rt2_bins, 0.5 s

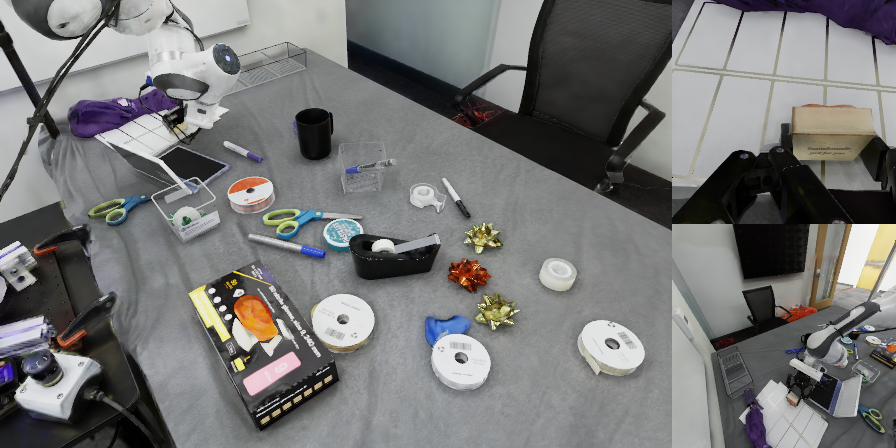R 511 418 33, -26 72 -64, 94 33 0, 52. Camera 265 -724 608, 40 62 -67, 81 -58 -5

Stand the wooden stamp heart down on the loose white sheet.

0 125 122 153 91 109 136 219
